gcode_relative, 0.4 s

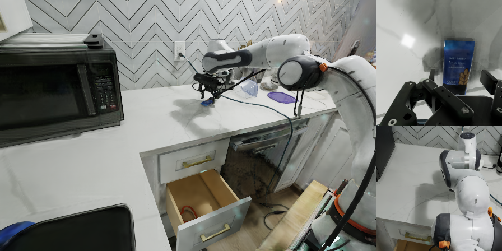R 787 -152 16, 7 -6 -100, 97 24 6, 78. Camera 87 610 477, 63 -56 -54, -63 -78 6

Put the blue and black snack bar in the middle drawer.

G91 G1 X-0.1 Y-0.2 Z-0.1 A-0.1 B-0.4 C-0.1 S23.4
